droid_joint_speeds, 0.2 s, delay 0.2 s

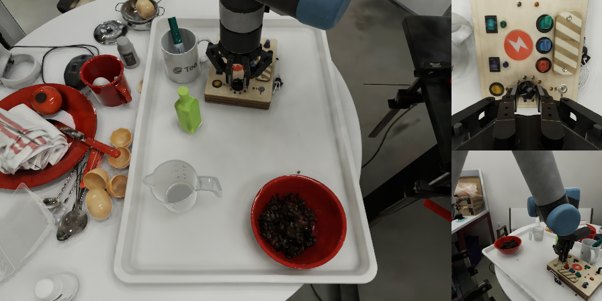R joints -212 -57 124 -157 -90 65, 485 -143 63, 0 0 -100, -99 11 0, 24. Camera 485 292 568, 3 -45 -89, -100 -6 0

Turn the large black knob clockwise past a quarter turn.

[0.00, 0.00, 0.00, 0.00, 0.00, 0.00, 0.63]
